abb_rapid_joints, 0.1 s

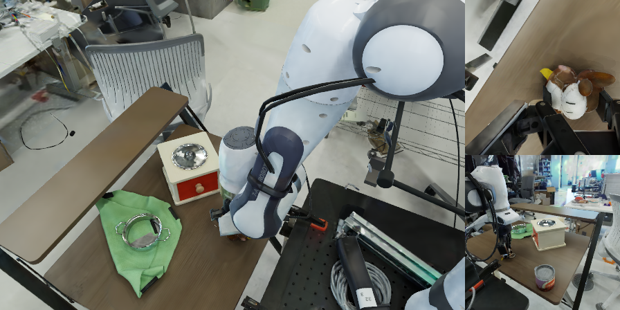R joints -3 33 -2 -138 -2 172 48, 472 -30 14, 0 0 -100, 77 64 1, 48. Camera 247 396 829, 33 -59 -74, -87 -49 0
MoveAbsJ [-2.6,33.5,-1.5,-137.8,-1.9,172.4,47.9], vmax, fine, tool0;
g_MoveTo 47.7;

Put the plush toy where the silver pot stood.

g_MoveTo 86.9;
